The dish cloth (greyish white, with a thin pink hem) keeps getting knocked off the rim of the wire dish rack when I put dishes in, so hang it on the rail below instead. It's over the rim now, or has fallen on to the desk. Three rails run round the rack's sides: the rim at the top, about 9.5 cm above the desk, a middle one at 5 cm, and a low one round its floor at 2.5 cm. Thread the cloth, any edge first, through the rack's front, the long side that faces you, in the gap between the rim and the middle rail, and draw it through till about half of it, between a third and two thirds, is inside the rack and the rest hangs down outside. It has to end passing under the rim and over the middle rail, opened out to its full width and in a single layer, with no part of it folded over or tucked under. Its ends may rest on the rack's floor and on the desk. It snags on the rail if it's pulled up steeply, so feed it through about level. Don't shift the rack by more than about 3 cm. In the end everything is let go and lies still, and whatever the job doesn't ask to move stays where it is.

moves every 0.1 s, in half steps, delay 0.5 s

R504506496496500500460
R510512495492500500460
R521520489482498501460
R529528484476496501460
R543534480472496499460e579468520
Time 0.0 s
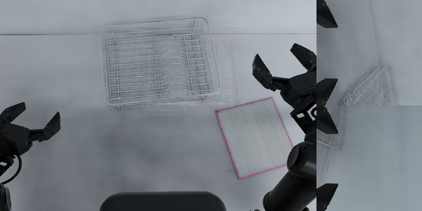C573 R582643338472525593596499529108e580674216 L417685306521558578597499474108e418667178

R545544476466496500460e587458521
R553546475462498500473
R549544475464496500487
R557546475462498498500
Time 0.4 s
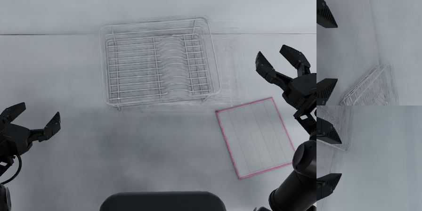C573 R585648336470536588595504531062e587671218 L417685306521558578597499474108e418667178

R562554467456498500500e621386484
R568556464456498498500e599392489
R564554465462498498500
R539542476476498499500
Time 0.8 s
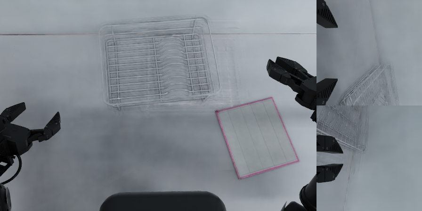C573 R592658331466556576594512533023e605660221 L417685306521558578597499474108e418667178

R533542476478498501500
R540548470474496501500e539428488
R546550468474498499500e539422488
R546554462474498499500
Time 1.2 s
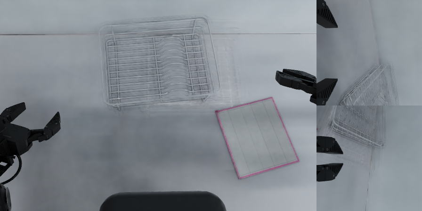C573 R603668325464574557593521531022e622643219 L417685306521558578597499474108e418667178

R542558460474498501500
R544554464474498499500
R529534476482498499500e514448509
R523526481486498499500e512454509
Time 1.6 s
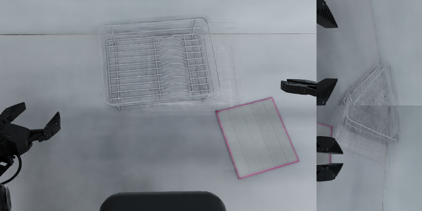C573 R610676320463582544592526529022e629631218 L417685306521558578597499474108e418667178

R525528481486500499500
R523528481488500499500
R519522485490498499500
R515518487492498500500
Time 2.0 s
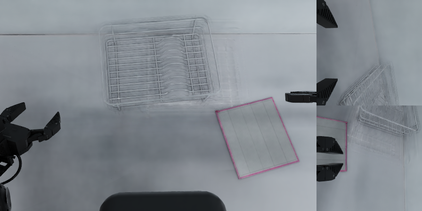C573 R617685314461587530591531527022e633621219 L417685306521558578597499474108e418667178

R513514491494500498500
R510512493494500500500e504478508
R510510493e503474510
R513512491494500498500
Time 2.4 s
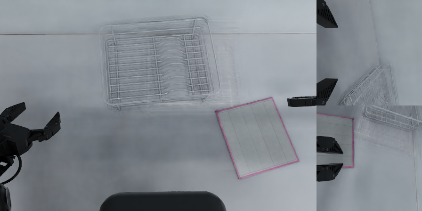C573 R620690311461589523591534525022e634615221 L417685306521558578597499474108e418667178

R511512489492500500500
R508508494
R504504496
hold
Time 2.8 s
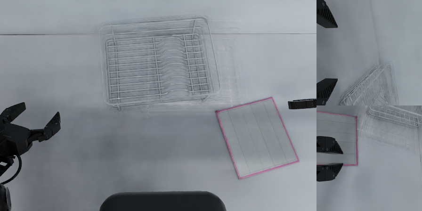C573 R623692310461590520591534524022e635611223 L417685306521558578597499474108e418667178

hold
hold
R498510500
R496518502502500500500
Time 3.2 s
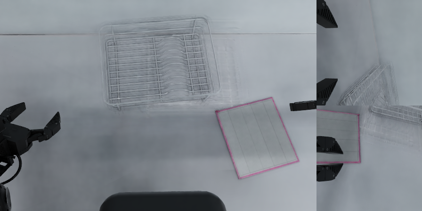C573 R624693309461591517591535523022e635608224 L417685306521558578597499474108e418667178

R494538504504502500500
R490550505506504502500
R494538498
R496530496
R494530504504502500500
R494532502
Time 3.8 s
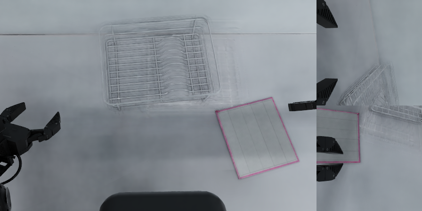C573 R623696310461590519591534524022e635609224 L417685306521558578597499474108e418667178

R494524500
R498520500
R498516504502500500500
R498516502e500502502
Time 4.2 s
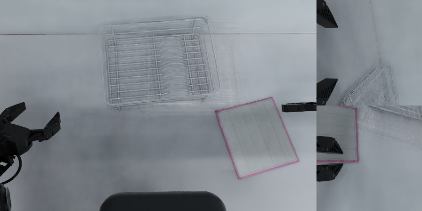C573 R622704311461589522591534523022e635610224 L417685306521558578597499474108e418667178

R498514502
R498510504
R498508504
R498510502
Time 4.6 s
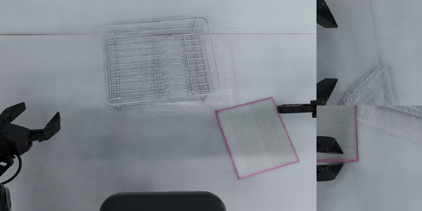C573 R620708311460589523591535524022e635609225 L417685306521558578597499474108e418667178

R500508498
R502508494
R502508494
R504508492e500510492
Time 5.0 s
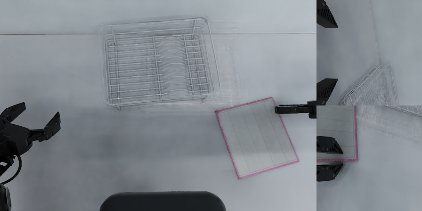C573 R619710312459588523591535524022e634608226 L417685306521558578597499474108e418667178

R504508492e501512490
R500506496
R500506494
R500506492
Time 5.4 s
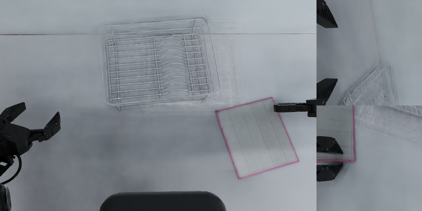C573 R619710313459588524591535524022e634606228 L417685306521558578597499474108e418667178

R500506494
R500506494
R500506494
R500506494
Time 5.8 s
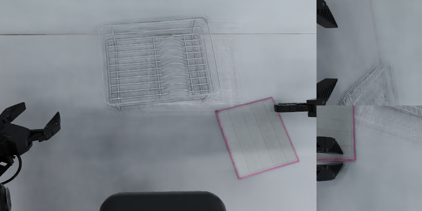C573 R619710313460588524591535524021e634607227 L417685306521558578597499474108e418667178

R500506494
R500506494
R500506494
R500506494500500500478e501516490
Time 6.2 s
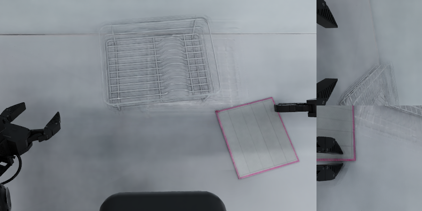C573 R619710313460588524591535524021e634607227 L417685306521558578597499474108e418667178

R500506494500500500478e501516490
R496504494498502500486
R496498494498500500492
R498496496500500502492
R498498498500500502492
Re500496504
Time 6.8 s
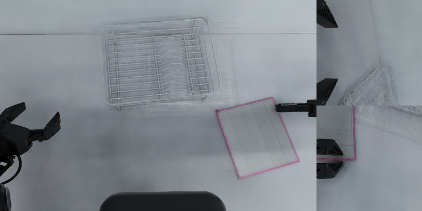C573 R620710313461589524591534524009e634609226 L417685306521558578597499474108e418667178

hold
hold
hold
hold
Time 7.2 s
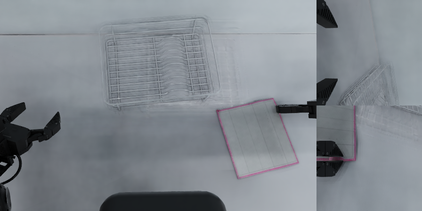C573 R620710312461589524591534523009e634610226 L417685306521558578597499474108e418667178

hold
hold
R494496502 L500500500500500500460
R488494501 L500500500500500500460
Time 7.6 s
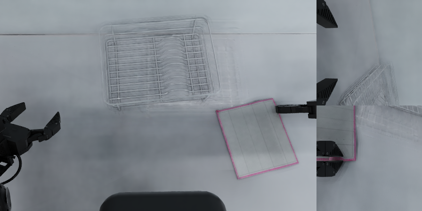C573 R620710311460589523591535523009e634609226 L417685306521558578597499474108e418667178

R472490499 L500500500500500500460
R460488496 L500500500500500500460
R440486495502504500492 L510502501496498498460e488496503
R428486494 L518504501494498498460e485500511
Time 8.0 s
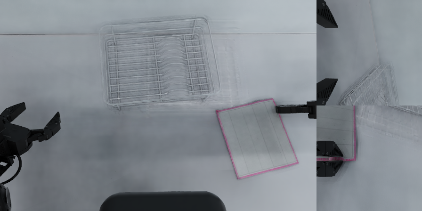C573 R620710311460589523591535523009e634610225 L417685306521558578597499474105e418667178

R446488495 L514498501496500500473
R450490495502504502492 L530500502492498496487
R438494493502506500492 L544504504486494493495
R434494492502504504492 L548498507488496493500
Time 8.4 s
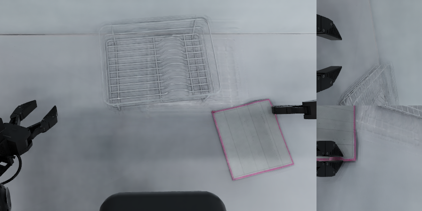C573 R613709310462589524592533521009e634614222 L418686306521559578597497475050e418668179

R438494493500504502492 L556496507486496493500e506526566
R433496488500504500492 L564502505487496489500e477508553
R450496491e492528492 L540494508490496495500
R462498494500502502492e492526494 L518502505486492497500
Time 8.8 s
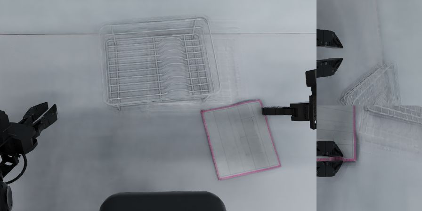C573 R601708308462589525592534519009e633619219 L423687305520565573597493479024e417669183

R450496495502506502492 L538504500480490493500e439482553
R428496490502506502492 L558506499474488491500e439480557
R435500488 L564506497473488489500e433470547
R433500486500502502492 L571514484471488488500e432464536
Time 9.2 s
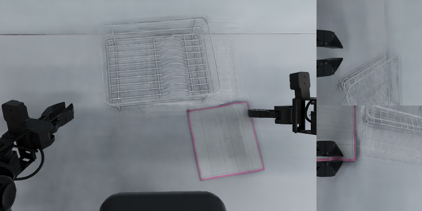C573 R589707306462589526592534516009e632624217 L434688306523569569597487481023e415672193

R429498488500504502492 L573524474469490488500e448470529
R435498486500504502492 L563524475476496493500
R439500489 L559514475484498493500
R432502490500502502492 L564510469486496493500
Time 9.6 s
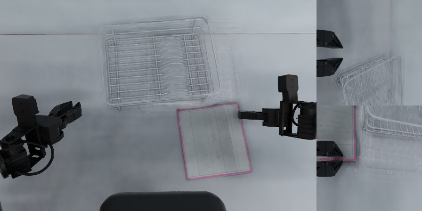C573 R579707304464589528593534513009e630629216 L442688307523574564597481487023e406669199

R434500490 L562508467488496493500
R436502491 L564506465488498493500e486492507
R438502493500502500492 L562506465486498493500e477486511
R440502493 L558508465488498495500
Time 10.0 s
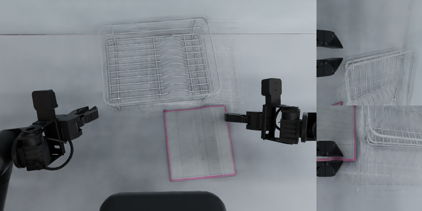C573 R567707302465589529594534510009e629633216 L454691302524582551596474498023e399665204

R460500496 L539504478494500496500
R470500498 L531502482494500496500e483488511
R472500499 L527504483494498498500e475482517
R468500498 L531504482494500498500
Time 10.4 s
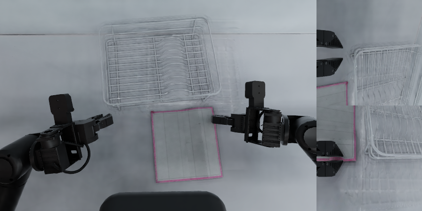C573 R555708301466589529594533508009e626637218 L466693296526586544595470504023e400666205

R474500499 L527502485
R480500499 L521500491496500498500e485490515
R486500499 L514500493e475482519
R488500501 L512500493498500500500
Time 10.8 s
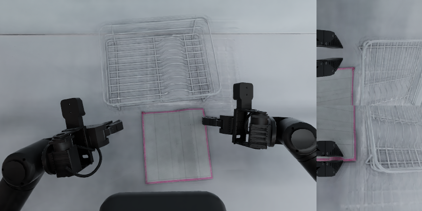C573 R548709300465589529594534508009e623642220 L473694292527587540594467507023e398665207

R488500501 L515500491
R488500499 L514500493498500498500e487490513
R488500499 L514500493e481484519
R492500500 L508500494
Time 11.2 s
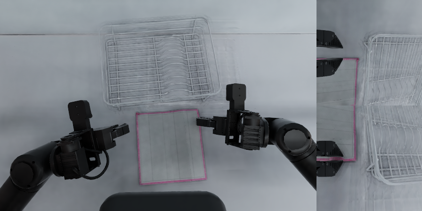C573 R544709299465589529594534508009e621645221 L477695289528588538594466509023e397664209

L506498496
hold
hold
L504508504
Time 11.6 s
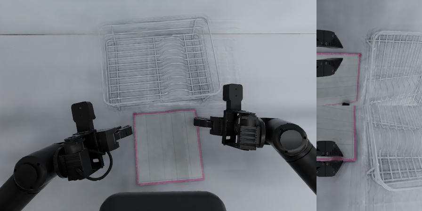C573 R542710299465589529594534508009e620647222 L479695288528589537593466510023e395662211

L506516506
L509534511
L513544515e501500518
L510530509e493494520
L506526508
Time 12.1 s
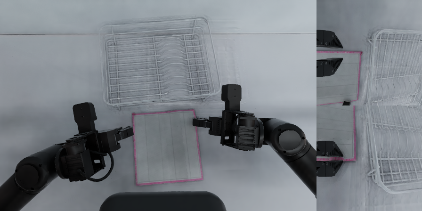C573 R541710299465589529594534508009e620647222 L480695288529588537593466509023e394662212

L509528513
L507532510
L506522506498502500500
L506518504e499498512
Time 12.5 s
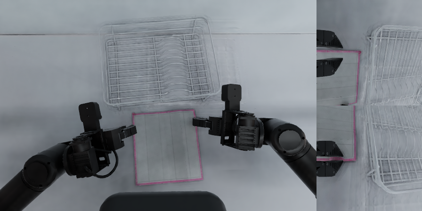C573 R541710299465589529594534508009e620647222 L482702290529588537593465509023e395662213

L506514506
L504516506
L504514506
L504512504
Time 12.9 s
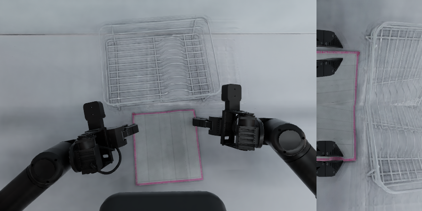C573 R541710299465589529594534508009e620647222 L483707292529589536594466509023e396663215

L504510504
L504510504
L502506502
L500504500
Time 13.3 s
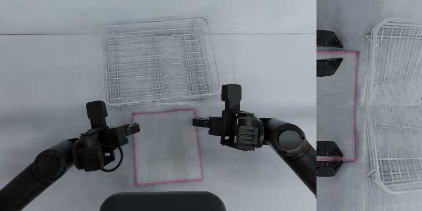C573 R541710299465589529594534508009e620647222 L484710293529589536593466509023e396663216

L500504498
L500504498
L498504498
L498504498
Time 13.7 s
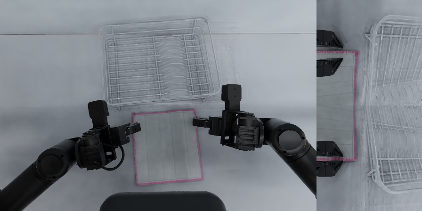C573 R541710299465589529594534508009e620647222 L485711294530588536593465509023e397664216

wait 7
L500502500500500500478
L500504500500500500478
L500502498500500500486
L500500498500500500492
L500500498500500500492
L500500498500500500492
hold
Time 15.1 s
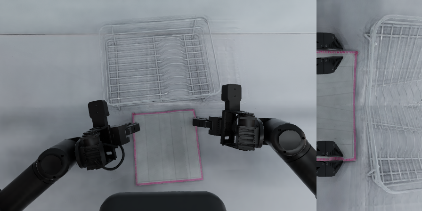C573 R541710299465589529594534508009e620647222 L485711294529588536593465509009e397664216

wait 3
R500492502 L498490500
R500486502500498500492 L498482498498496500492
R498466506 L498460502
R502450508 L498442506502496500492
R501438514510500501492 L497430516512494501492
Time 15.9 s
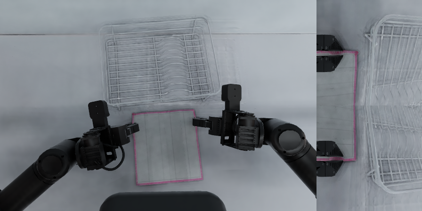C573 R541710299465589529594534508009e620647222 L485711294530588536593465509009e397664216

R503436516516504501492 L501428518518494501492
R504454508514506501492 L501446514516496499492e490490507
R504472504512504501492 L501462510514496499492e486488507
R502488500 L500482506508498500492
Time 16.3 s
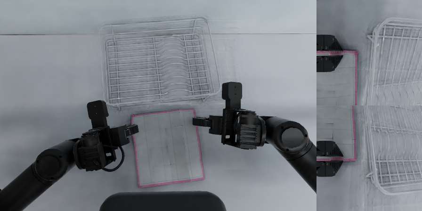C573 R540704299464589528593535509009e620646223 L484706292528590535594467511009e397664216

R504498500 L500492502
L498494504
L500494506
L500494506
